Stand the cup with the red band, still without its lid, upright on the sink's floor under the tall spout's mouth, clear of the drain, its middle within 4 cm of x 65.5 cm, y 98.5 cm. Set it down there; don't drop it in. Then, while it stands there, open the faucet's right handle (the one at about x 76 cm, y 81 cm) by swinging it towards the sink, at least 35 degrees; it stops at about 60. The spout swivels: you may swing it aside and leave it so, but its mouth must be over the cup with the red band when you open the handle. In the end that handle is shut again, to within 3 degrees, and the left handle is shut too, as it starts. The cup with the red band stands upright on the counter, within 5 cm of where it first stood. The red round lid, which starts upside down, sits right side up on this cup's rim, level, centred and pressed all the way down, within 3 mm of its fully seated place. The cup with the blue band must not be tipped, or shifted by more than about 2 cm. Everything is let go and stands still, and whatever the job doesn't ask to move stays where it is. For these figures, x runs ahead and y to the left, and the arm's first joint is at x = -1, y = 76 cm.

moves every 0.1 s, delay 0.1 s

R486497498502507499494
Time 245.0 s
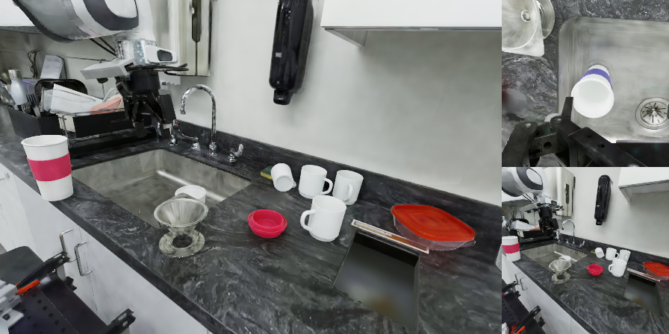C522 R444548399515599495415515551085e389442299

R471493497504514498494
R467492496504515497500
R459489493505517496495
R455486490506520496495
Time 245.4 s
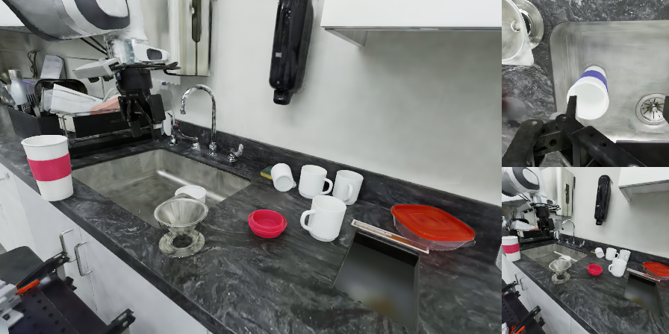C522 R437548400517599497422515561077e386443296

R461487488505518497500
R460486487505519497495
R458486486505521496494
R464488487504519497500
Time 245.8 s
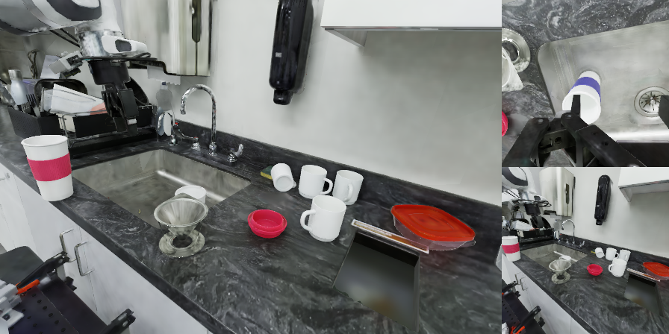C522 R426545399519598498433514573070e381444291

R460489487505520496494
R458489487505521496494
R464491488505519497500
R461492487505520497500
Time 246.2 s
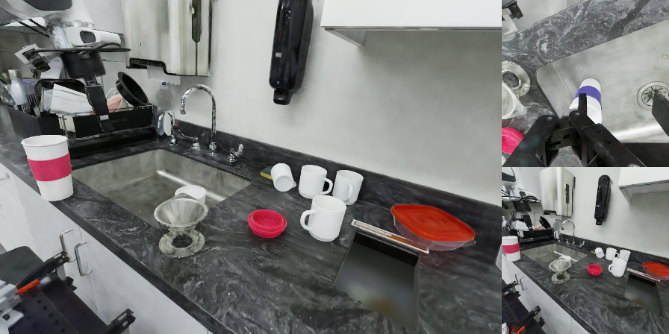C522 R414543398522597499449512585062e376447285

R459493487505521497500
R465495488504519497500
R462496488505520496491
R460497488505521496491
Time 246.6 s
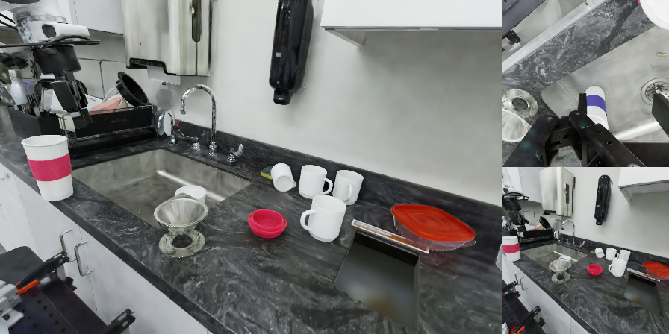C522 R402541396526597500467509594059e371450280

R465497489504518497494
R462497490504519497500
R459497491505521497500
R464497492504519498500
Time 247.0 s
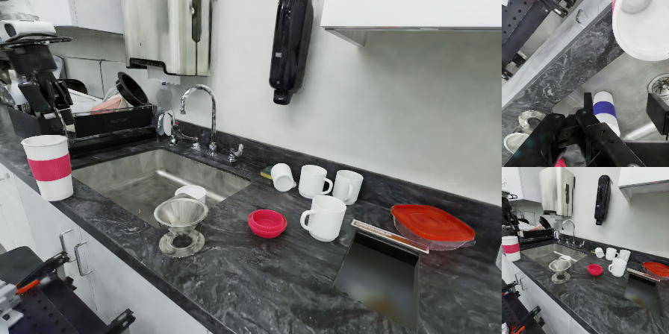C522 R391542394529596500486505599053e368452277

R462497493504519497492
R463496493504519497492
R464496494504519497494
R474495495502514498500
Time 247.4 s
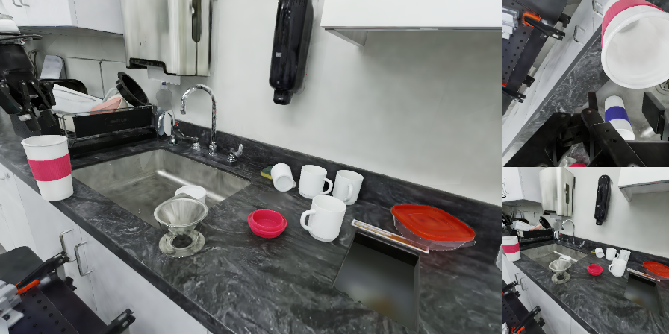C522 R381543393532595500501500600045e365454276

R479495496502512499500
R482496497501512499500
R482496497501511499500
R483496497501510499500
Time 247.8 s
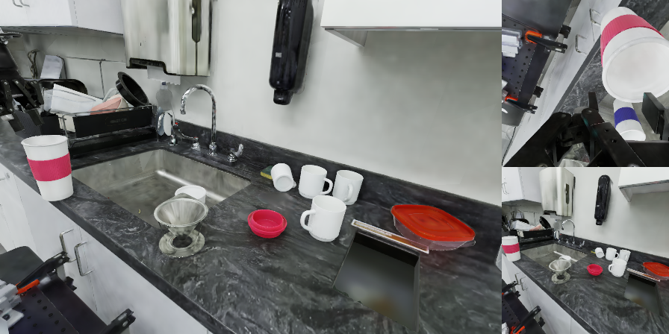C522 R374543392534594499512497599044e363455275

R485496498501509499500
R486496498501508500500
R487496498500508500500
R487496497500507500500
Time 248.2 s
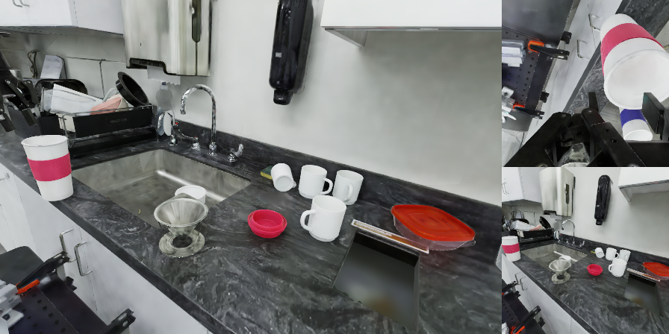C522 R371544391534594498519495598044e362456275

R488495497500507499500
R491495498500505499500
R494495498500504500500
R496495499499503500500
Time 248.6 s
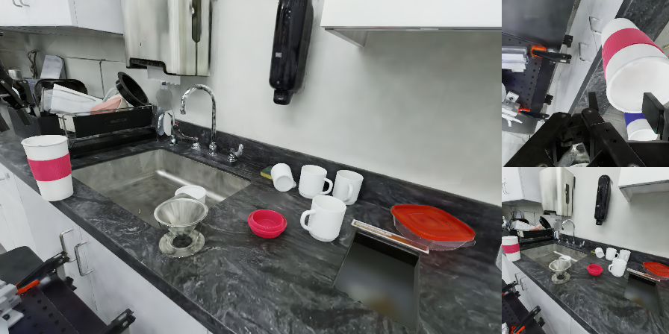C522 R368544391535594498522494597044e361456276

R497496498499503500500
R497496498499503500500
R497496499
R498497500
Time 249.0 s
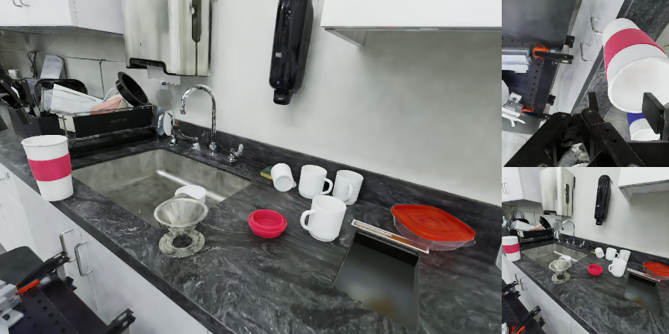C522 R368543391534594497524495597044e360457276

R499498500
hold
hold
hold
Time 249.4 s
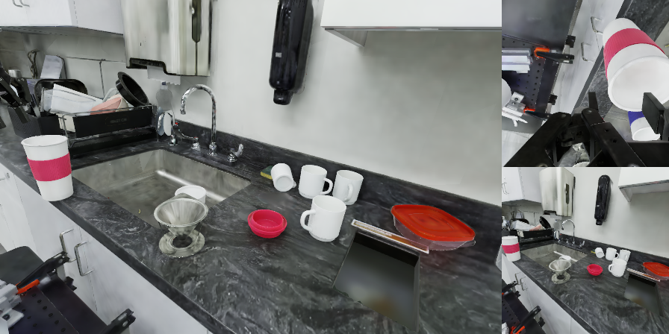C522 R368543391535594496524495597044e359457276

hold
R506515500
R512528499
R512530500
R515537502
R515539503
R512533503
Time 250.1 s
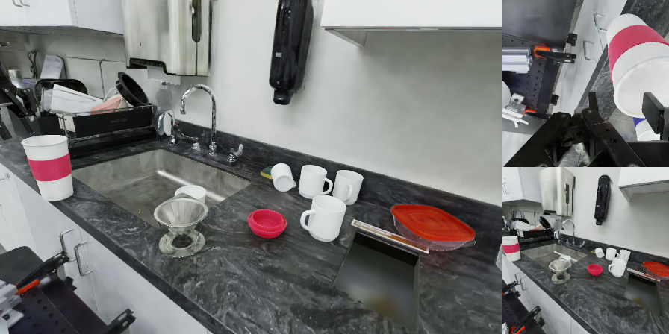C522 R372550390536593495526495597044e358457277

R510529503
R507525503501498502500
R504519504501498502500
R502515504501498502500
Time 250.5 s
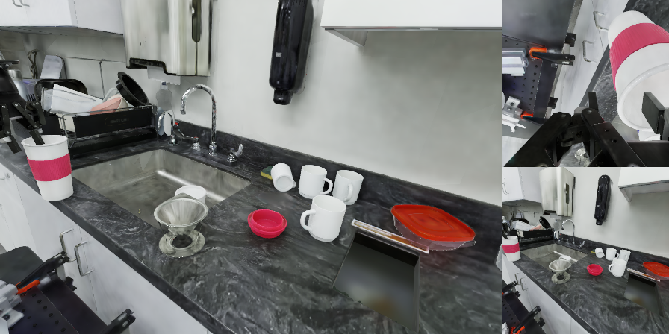C522 R374556389536593495526496596044e358457279

R500511504502498502500
R500509504502498502500
R500508504502498501460
R500507503501497501460
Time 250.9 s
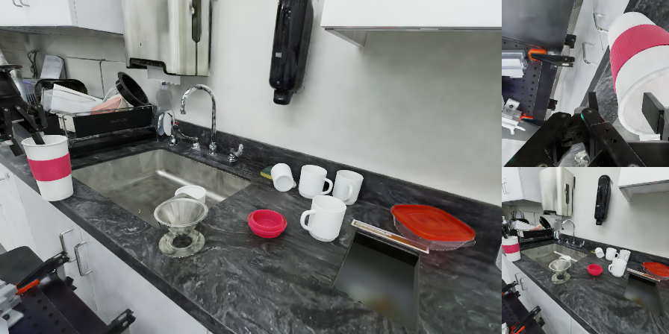C522 R374557390535593495526495596043e358456279

R500507502501498501460
R499505501500498501468
R499503500500498501477
R499500499500499500487
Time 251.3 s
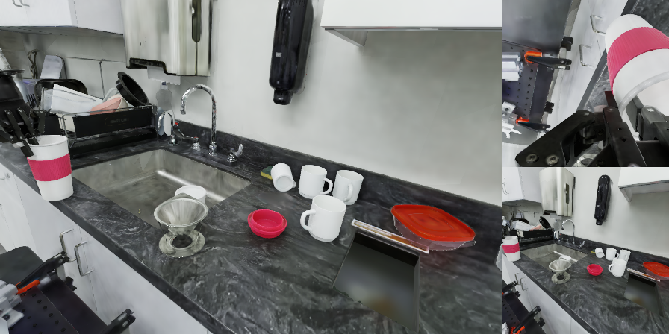C522 R375559391534594496525495597008e358456280

R500499500500499500492
R500499500500499500492
R501499500500499500492
hold
hold
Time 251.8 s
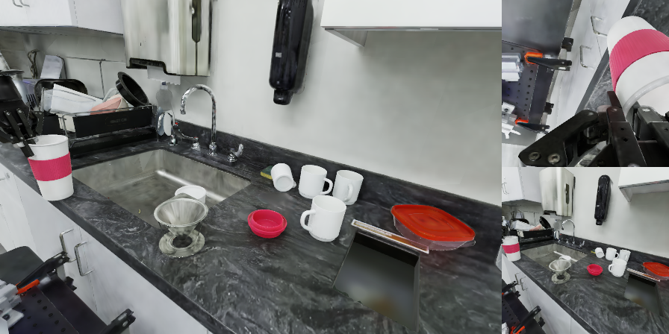C522 R374559390534594497524495597008e359456280

hold
hold
R501491500
R501483500
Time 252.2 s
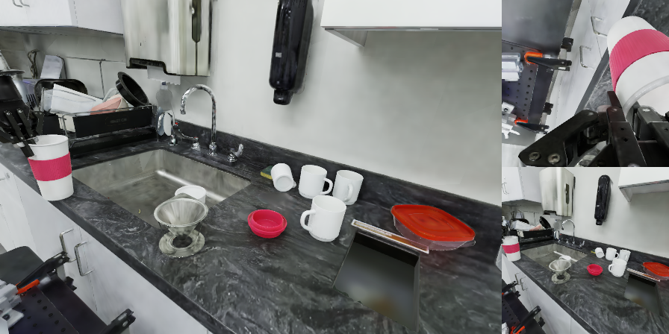C522 R374559390534594497524495597008e359455280

R501475500
R501468500
R501471499
R501475500500501497492
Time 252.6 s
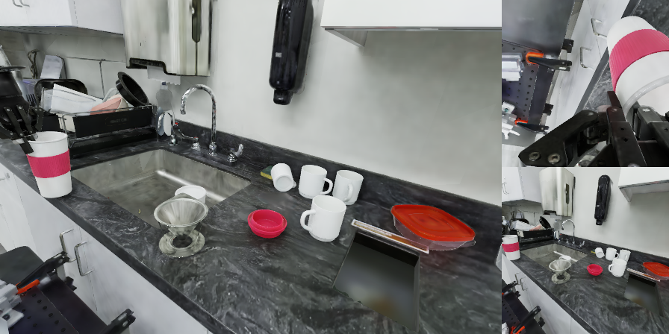C522 R374556391532595497524495597008e360455279

R501481499500501497492
R502484499499501496492
R502485499499501496492
R502485499499501497492
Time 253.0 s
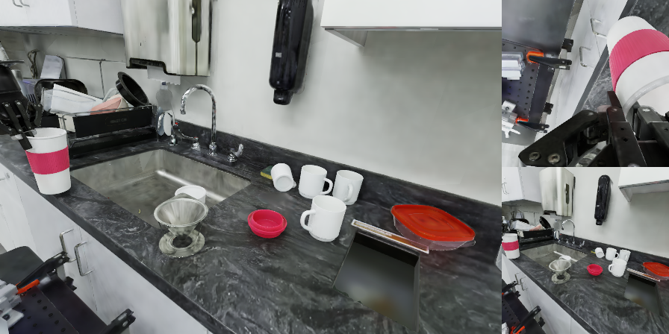C522 R374554390532595497523495597008e360456278

R502487500
R502490501
R503495501
R502499501
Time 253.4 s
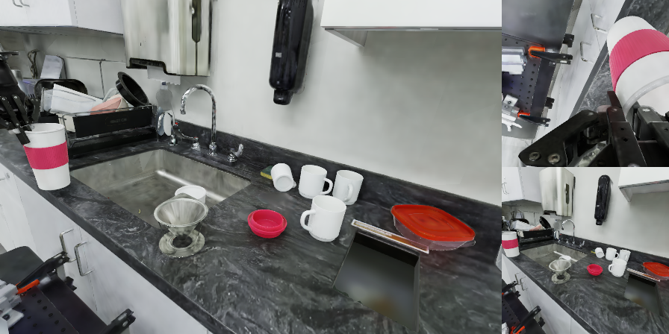C522 R374551390534594497524495597008e360456277

hold
R500502500
R499502500
R499502500
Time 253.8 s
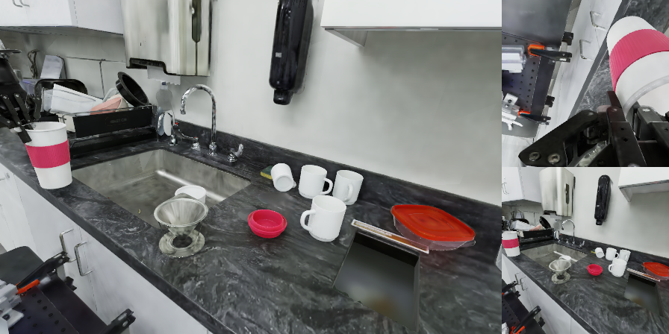C522 R375551390534594496524495597008e359457277

R499502500
R499502500
R499502500
R499502500
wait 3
R509501512500498500492
R518500524501496500492
R526500536501494500492
R521500533501495501492
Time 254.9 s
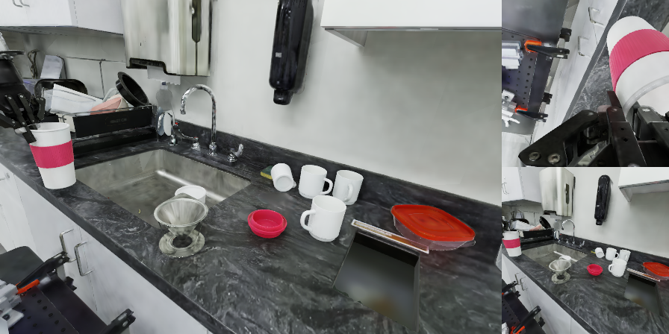C522 R378551393536593497523495597008e359456279

R521501535500494502492
R520501537500493502492
R523500542501492501492
R517501534501494501492
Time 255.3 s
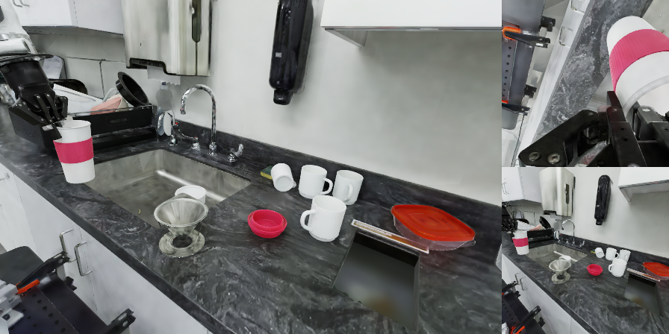C522 R387550403536593498517495598008e360452289

R517501535501494502492
R518501537501493502492
R522500542501492501492
R517500534501493501492
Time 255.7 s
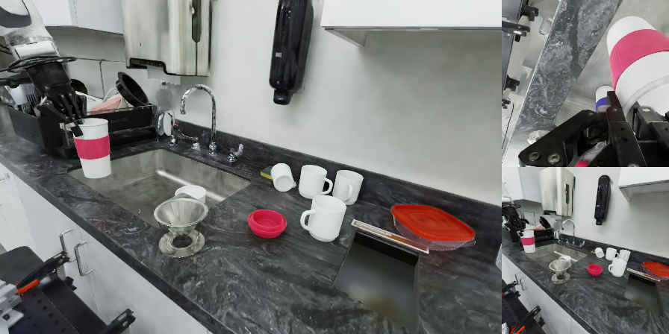C522 R393550411536593500513495599008e363449298

R517501535501493502492
R518501538501493502492
R521500542501492502492
R515501535501494502492
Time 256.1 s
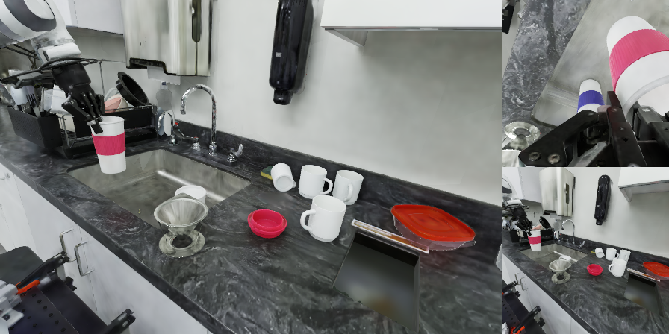C522 R401550420536593501508496600008e368447307

R515501536501493503492
R516501539501492503492
R519501543501492502492
R513501536501493503492
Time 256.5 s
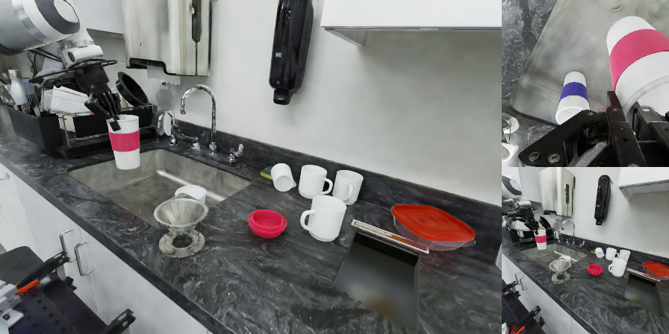C522 R410549430537593503502496600008e378444316

R513503537502494504492
R514505540502493504492
R516505544502493503492
R509506536502495504492
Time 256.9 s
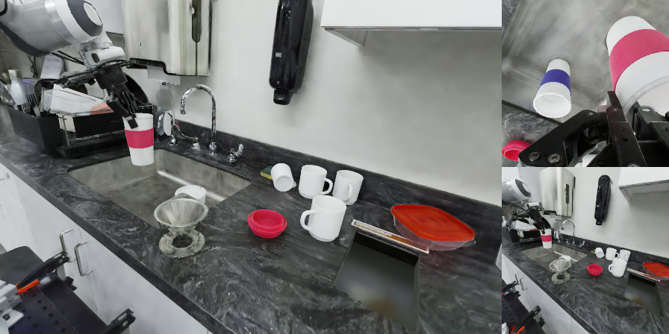C522 R418549438538592505496497600008e390444323

R507514534501496506492
R508520533500497505492
R511525534500497504492
R504523527500498504492
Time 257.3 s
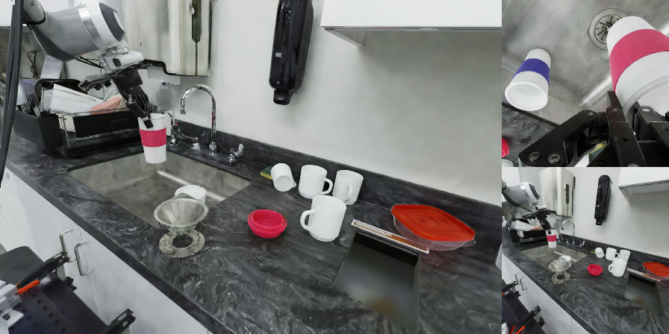C522 R427551448537593508491495599008e409447332

R502530525499498504492
R501535523499499503492
R502539524
R497532519
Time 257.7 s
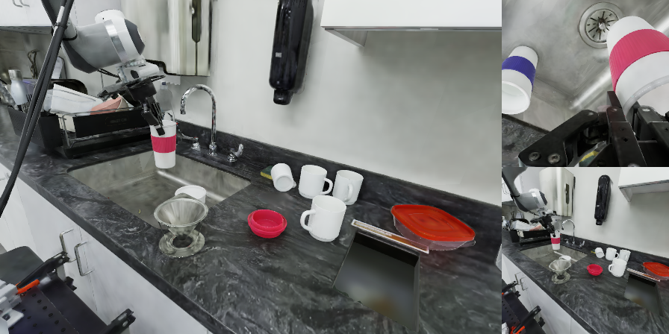C522 R432559454535593509490494599008e421452338

R498535519
R499537520
R501540522
R496533519
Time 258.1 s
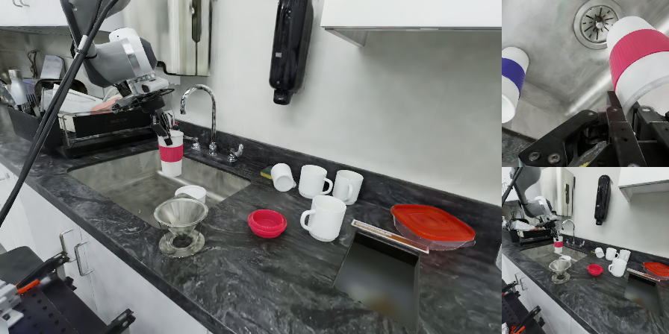C522 R437568458534594507491495599008e428458344

R496536520
R497537522
R498539524
R494534522502498501492
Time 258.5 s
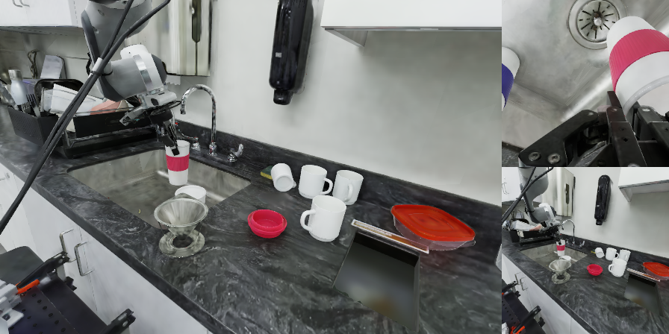C522 R442578461535594506492497600008e432464351

R490533520502498501492
R487530517502498501492
R485526515502498501492
R484523514503498501492
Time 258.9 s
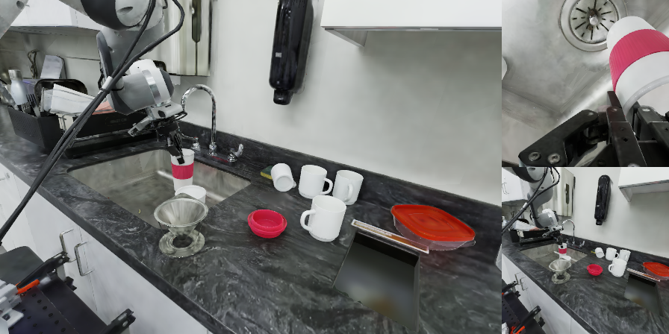C522 R445588464534594505492497600008e435471356

R484519513503498501492
R484516512503498501492
R483514511502498501492
R483513510502497501492
